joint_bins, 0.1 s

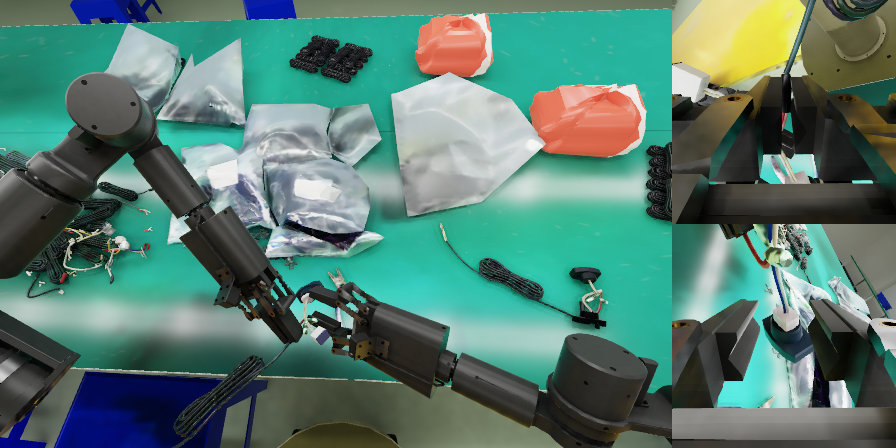R joints -28 65 1 -104 15 21 4, 425 34 144, 42 85 -32, 71 -9 69, 33. L joints -151 -97 131 -49 -84 106 143, 381 72 170, -55 -52 -65, 0 78 -62, 6. Camera 297 -23 635, 50 6 -86, 4 -100 -4

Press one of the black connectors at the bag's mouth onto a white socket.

129 124 128 124 129 128 128 115 128 128 128 128 128 128 128 0
